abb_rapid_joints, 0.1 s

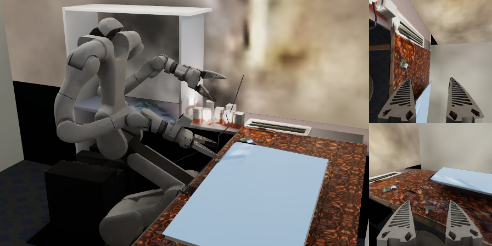R joints -102 -28 -28 -136 27 -37 -28, 504 -32 59, 87 27 -42, 30 -95 0, 119. L joints 125 -8 -8 -167 -97 9 56, 445 247 258, 94 -1 -34, 34 2 94, 119. Camera 961 -1667 803, -32 88 -34, 94 34 0
T_ROB_R: MoveAbsJ [-102.5,-28.1,-27.6,-135.6,26.9,-37.5,-28.0], vmax, fine, tool0;
T_ROB_R: g_MoveTo 119.1;
T_ROB_L: MoveAbsJ [125.2,-7.5,-8.2,-167.1,-97.4,8.5,56.3], vmax, fine, tool0;
T_ROB_L: g_MoveTo 118.5;

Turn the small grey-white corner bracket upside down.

T_ROB_R: MoveAbsJ [-102.4,-28.2,-28.1,-133.9,25.9,-35.5,-27.3], vmax, fine, tool0;
T_ROB_R: g_MoveTo 99.0;
